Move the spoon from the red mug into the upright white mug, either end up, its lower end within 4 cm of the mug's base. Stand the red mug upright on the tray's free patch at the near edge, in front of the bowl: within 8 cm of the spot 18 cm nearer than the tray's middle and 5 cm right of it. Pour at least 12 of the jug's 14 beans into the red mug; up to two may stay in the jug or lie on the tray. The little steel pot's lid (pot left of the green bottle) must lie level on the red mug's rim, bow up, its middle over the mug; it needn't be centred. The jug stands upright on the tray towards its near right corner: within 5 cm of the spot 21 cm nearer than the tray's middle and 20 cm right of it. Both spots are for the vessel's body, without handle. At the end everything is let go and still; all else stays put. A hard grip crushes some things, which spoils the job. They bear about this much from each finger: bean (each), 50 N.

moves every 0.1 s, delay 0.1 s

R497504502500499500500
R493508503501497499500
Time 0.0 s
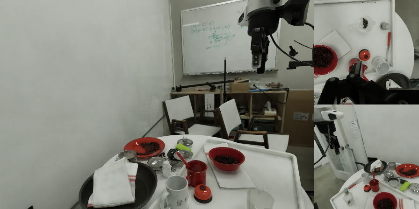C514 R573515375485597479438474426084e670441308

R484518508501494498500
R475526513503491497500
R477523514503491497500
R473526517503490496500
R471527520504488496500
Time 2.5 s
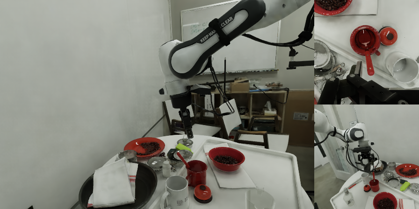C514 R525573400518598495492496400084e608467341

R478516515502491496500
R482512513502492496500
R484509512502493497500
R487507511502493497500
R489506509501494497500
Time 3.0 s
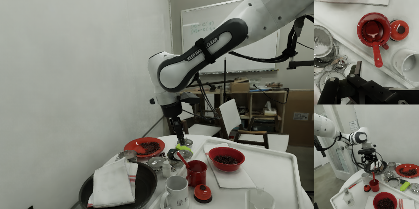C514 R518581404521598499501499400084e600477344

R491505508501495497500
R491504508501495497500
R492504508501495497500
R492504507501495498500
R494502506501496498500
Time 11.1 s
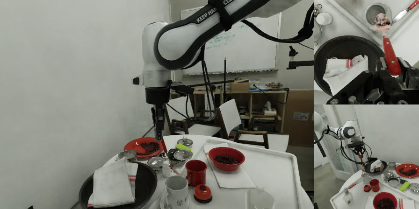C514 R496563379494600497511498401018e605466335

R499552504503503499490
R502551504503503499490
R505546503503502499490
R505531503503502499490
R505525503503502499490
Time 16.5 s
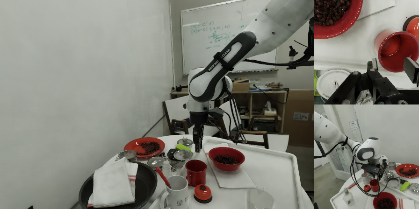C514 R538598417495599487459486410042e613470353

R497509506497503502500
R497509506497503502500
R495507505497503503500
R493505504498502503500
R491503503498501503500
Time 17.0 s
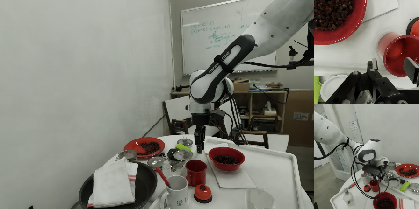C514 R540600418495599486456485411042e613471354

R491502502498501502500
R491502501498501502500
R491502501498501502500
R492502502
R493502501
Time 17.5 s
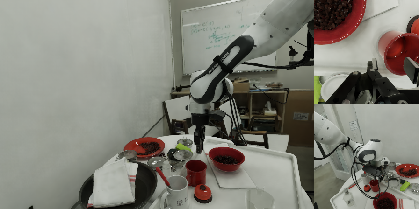C514 R540600419493599486455484412042e612472354

R496501500
R498500499
hold
R501498499
R502498498
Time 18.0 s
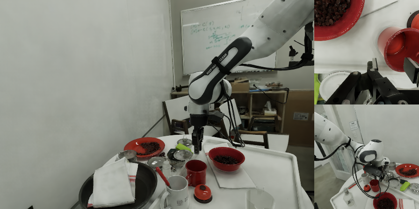C514 R538601419492599485455483412042e612473355

R502498498
R502499498
R501499499
hold
hold
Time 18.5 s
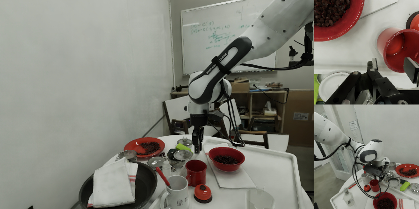C514 R538601419493599485455483412042e612473355

hold
R501505499
R501511499
R500524498
R499537496
R498541497
R496541499
R495533501
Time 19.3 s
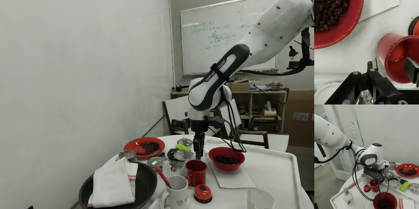C514 R539609417494598483456482412042e610476357

R494525502
R493515504
R494508505502500502500
R494503506502500502460
R495501506502500502460
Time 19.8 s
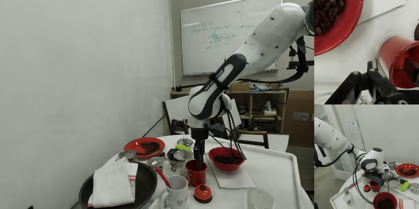C514 R539616416494598483456482412041e608480358

R496502505502501502461
R497503504502501502470
R497503503502501501479
R497504503502500501488
R497504503502500501493
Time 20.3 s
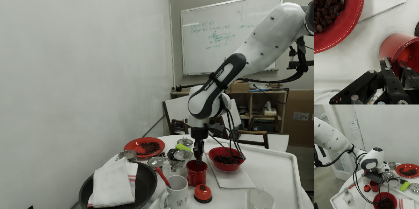C514 R538615416493598483456481412008e608480359

R497504503502500501493
R498499502502500501493
R499495502
R500483500
R501471499
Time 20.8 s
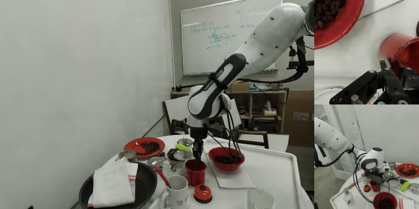C514 R537615417492598484456482412008e608480358

R502459498
R503450497
R507454494
R510462493498500497493
R513475492498501496493
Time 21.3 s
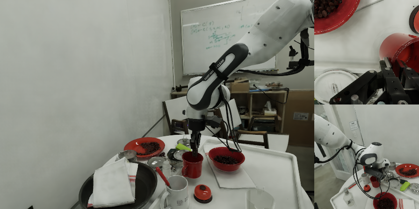C514 R534605419489598486457482411008e610476357

R514485492498501496493
R514490493499501496493
R514492493499501496493
R513491494499501496493
R513490494499501496493
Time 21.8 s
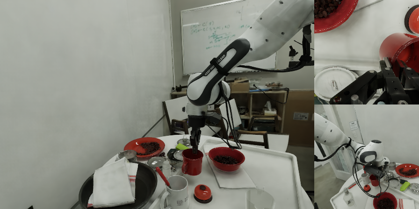C514 R535602418489598485457482412008e611474356

R511490495500501497493
R508492496
R505495497
R502499498
R500501499
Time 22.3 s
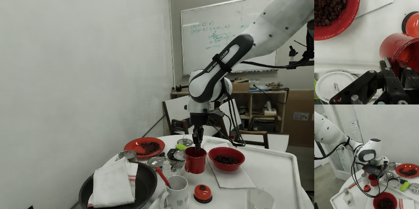C514 R538599417492598484456482412008e612472354

R499503501
R499502502
R499502503
R498502503
R498502502
R498502502
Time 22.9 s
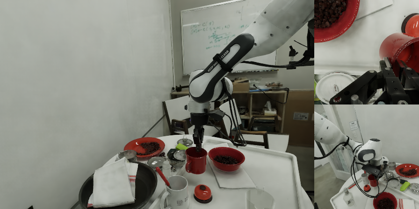C514 R538599417492599484456483412008e613471354

R498502502
R498502502
R502497501500502500493
R506493500500504500493
R519483497500509500493
R531473493500514500493
R542471489500518501493
R548471484500521502493
R543477482500519503493
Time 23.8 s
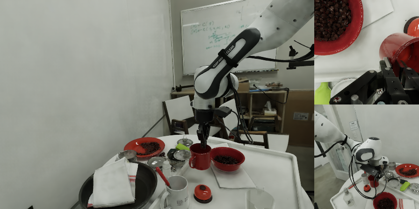C514 R546595418493599486444484418008e616466352

R544484480499520503493
R545489480499521503493
R539493483500519503493
R541494484500520503493
R543493484500521503493
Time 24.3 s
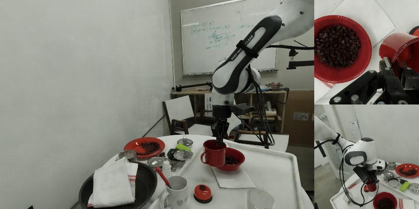C514 R561592413490599488427484433008e625457346

R536492486500518503493
R539492485500519503493
R541491485500521503493
R536492487501519503493
R539491486501520503493
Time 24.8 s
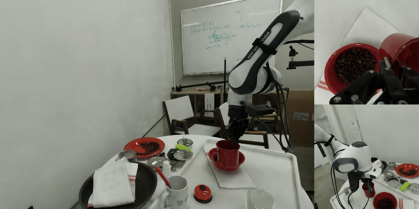C514 R576592410487599491414485452008e632451341

R541491486501521503493
R535491487501518503493
R538491487501519503493
R540491487501521503493
R535492489501519503493
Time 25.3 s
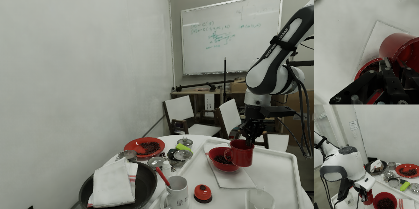C514 R588592407486599494406485469008e638447337

R538492488501520503493
R540491488501521503493
R535492489501518503493
R538492489501519503493
R540493489501521503493
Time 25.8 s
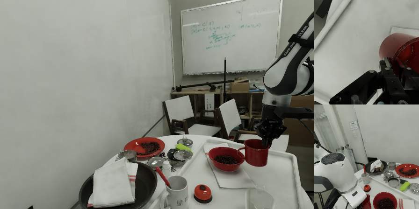C514 R604592403485599498401485494008e646444332

R534494490502518503493
R534503490502518503493
R533511491502518503493
R529514492502516502493
R522525496502510502493
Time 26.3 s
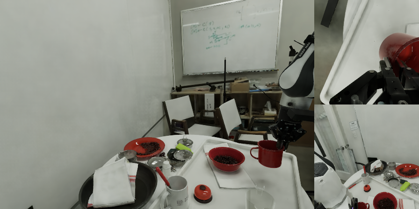C514 R617594399484599501403484517008e650443330

R514532500502505501493
R509537503
R505532506
R502530509
R501526511
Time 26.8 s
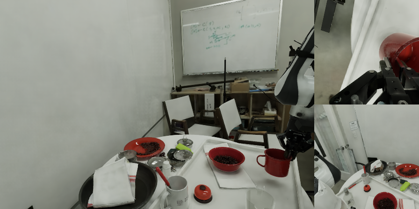C514 R621604395482598503405482524008e643446336

R501523511
R501520510
R501517509
R501513509
R501511508
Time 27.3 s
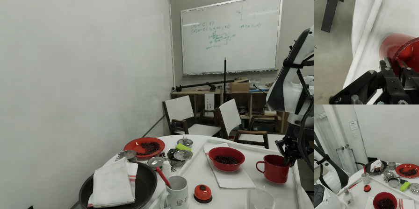C514 R621611396483598503404483524008e637450342

R501511508
R501512507
R501511507
R501508507
R501506507
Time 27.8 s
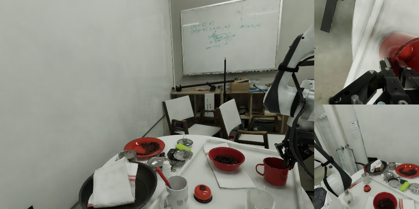C514 R621614396483598503404483524008e635452345

R500504507
R500502507
R501502506
R501502505
R501502503501500500525
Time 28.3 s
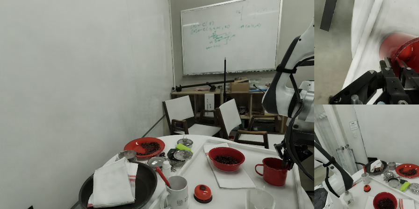C514 R621614397483598503404483523008e635453347

R501502502500500500525
R500501501500500500524
R500500499500500500515
R500500498500500500506
hold
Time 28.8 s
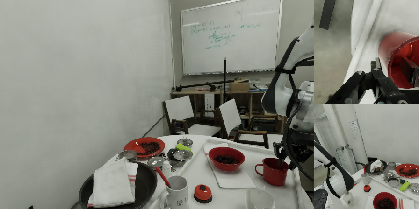C514 R622615399483598504404482523033e635453347

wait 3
R502495499
R502490499
R505475498
R507460497
R497451489495503501500
R484447479490506503500
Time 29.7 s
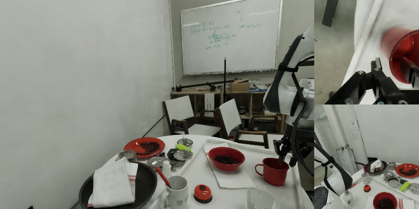C514 R624611401485599505404485522032e637451345

R468457468483509505500
R460468463479511505500
R471480469483509503500
R471487473482509502500
R468490475480509501500
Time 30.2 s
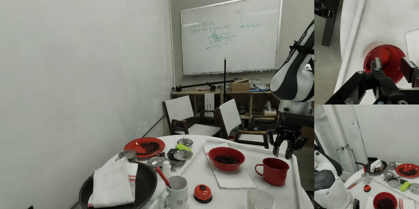C514 R613600394480597490407484532032e645445334

R474492481484507501500
R470494482483508500500
R467497480480509500500
R472499483483508499500
R471502484483508499515
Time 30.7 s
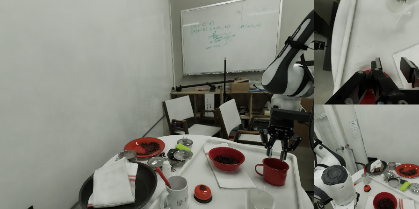C514 R602597388474593474410487542032e643445335

R471505484483507499514
R472505483483507499512
R477505487486506498500
R481505489488506498514
R483504490489505498514
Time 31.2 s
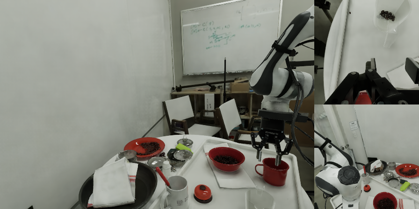C514 R593598384470588462413492549046e638448339

R485503490490505498514
R487502491490505498506
R488502491491504498500
R489501491491504498500
R489501491491504498500
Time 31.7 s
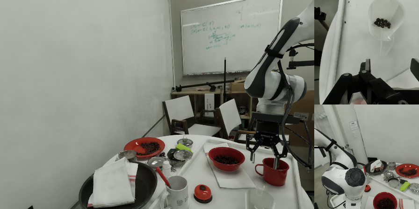C514 R588600382468584457415495552060e635451342

R490501492492504498500
R493500493493503498500
R496499494494503498500
R497498494495503498500
R498497495495503498500
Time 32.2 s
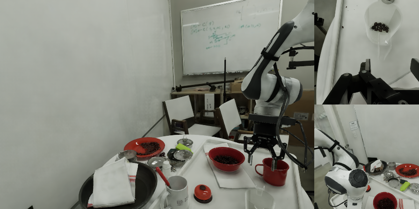C514 R585601381467582454416497554060e633452344

R498496495495502498500
R498496495495502498500
R499497496496502498500
R501499498
R502500499
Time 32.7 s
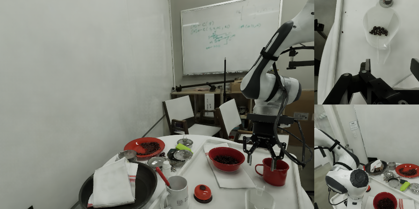C514 R584600380467581452417499556060e632452344

R503500500
R503500500
R503500500
R503500501
R502500501
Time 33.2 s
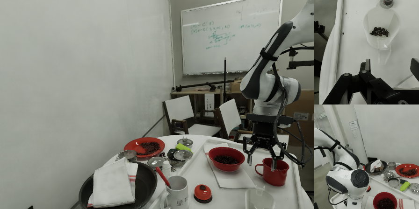C514 R584600380467581451417500556060e632452344

R502499500
R501499500
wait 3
R497504496
R495509493501499500500
R491518487501498500500
R488525483
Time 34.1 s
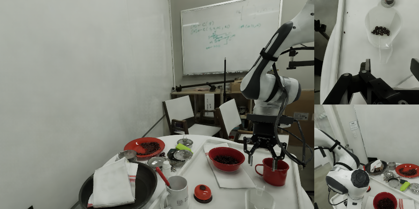C514 R585601379468581450417501555060e632453344

R487528483
R489525488
R490523491503499502500
R491519494503499503500
R491517496503500503500
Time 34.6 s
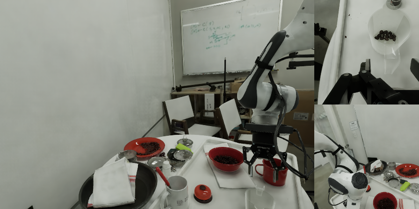C514 R582607374470580448416504554060e628455346

R491516497503500503500
R492515498503500502500
R492515498504500502500
R492515498504500502500
R492514497504500503500
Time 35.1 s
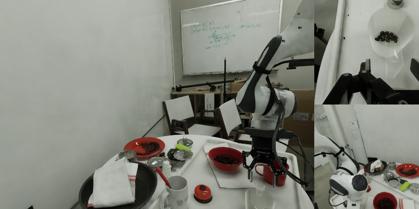C514 R581610371470580448416504554060e625457347

R493512498504500503500
R494510500503500502500
R495508501503500502500
R495507502504500502500
R495506501504500502460
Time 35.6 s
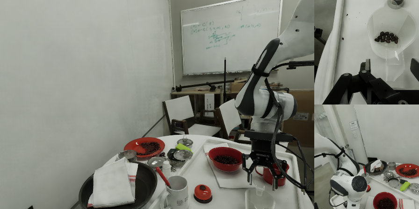C514 R580612371470580448416503554060e624458348

R496506501503500502460
R497506500503500502460
R499504499502500501460
R500503499501500501461
R501500499500500500470
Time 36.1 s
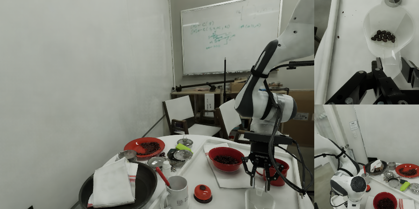C514 R579614371469581450416500554029e623459348

R502500499500500500473
R502500499500500500473
R502500499500500500473
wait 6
R501493499
R501487499501500499490
R501468499502500498490
R499450500503500498490
R502430505505501496490
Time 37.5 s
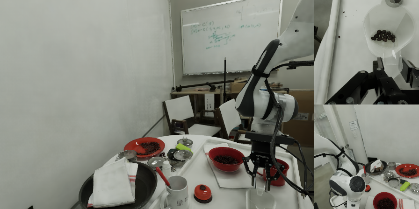C514 R579613371468581451416500554027e624458348

R507416508507502495490
R518426515507504494490
R527440519507506494490
R534456522506507494490
R528472517504506495490
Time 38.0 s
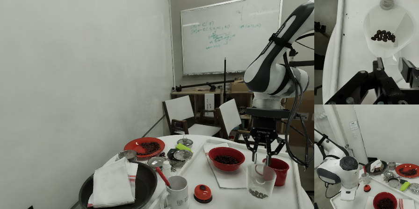C514 R583592377472587460416499555027e639446335

R529480520504506494490
R531484525505506493490
R535484531506507492490
R528485525505506494490
R528484526505506494490
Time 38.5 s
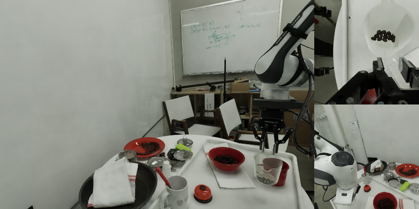C514 R593587385476591466419500559027e646444331

R530483528506506494490
R534482532507507493490
R528483526506506495490
R529483527506507495490
R531483528506507494490
